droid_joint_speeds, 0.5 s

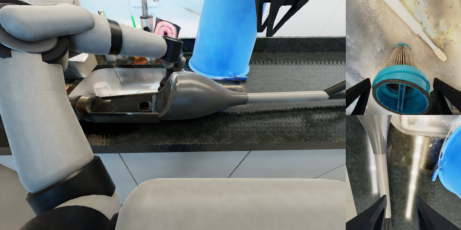R joints -134 42 -100 -79 40 16 -93, 439 -168 207, 0 0 -100, 100 9 0, 37. L joints 44 169 83 -103 47 32 -71, 539 75 -74, 5 14 -99, -94 34 0, 79. Torso joints 463. Base. Camera 63 58 290, 70 0 -71, 0 -100 0

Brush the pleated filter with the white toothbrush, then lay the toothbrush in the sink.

[0.00, 0.00, 0.00, 0.00, 0.00, 0.00, 0.00, 0.58, -0.22, -0.06, 0.08, 0.03, 0.06, -0.01, -0.27, 0.11, 0.000, 0.000, 0.000, 0.000]
